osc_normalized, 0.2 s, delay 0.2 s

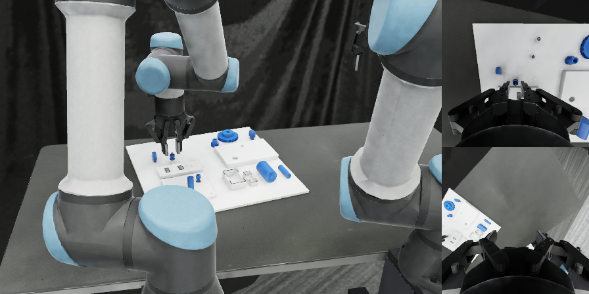R 322 -246 307, -1 0 -100, -67 -74 1, 85. L 523 204 55, 0 0 -100, 14 -99 0, 26. Camera -603 313 661, 86 -19 -47, -21 -98 0

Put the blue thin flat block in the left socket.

[0.000, 0.000, 0.000, 0.000, 0.000, 0.000, -1.00, 0.009, 0.012, -0.004, 0.000, 0.000, 0.000, 0.40]
